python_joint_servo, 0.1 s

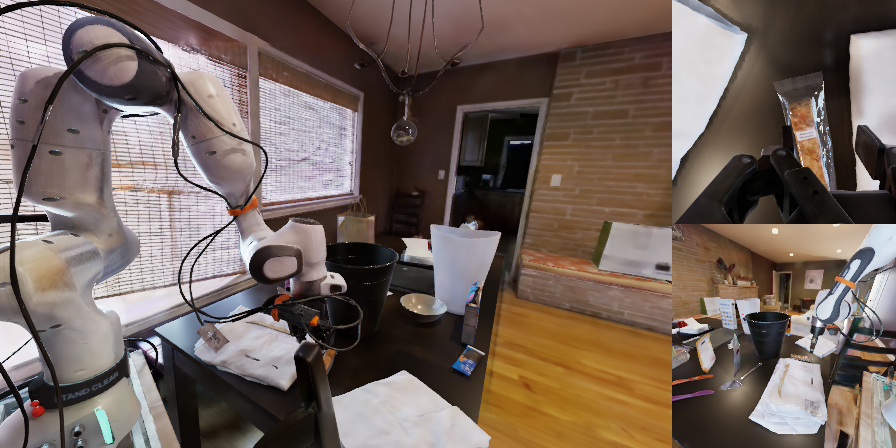R joints -42 7 19 -153 -5 163 -32, 404 -157 89, 6 0 -100, -24 97 -2, 50. Camera 8 -625 549, 69 69 -20, 71 -70 3
arm.servo_j([-0.738, 0.129, 0.339, -2.664, -0.087, 2.848, -0.561])
arm.gripper.move(0.050)

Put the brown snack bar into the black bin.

arm.servo_j([-0.838, 0.241, 0.397, -2.603, -0.050, 2.898, -0.863])
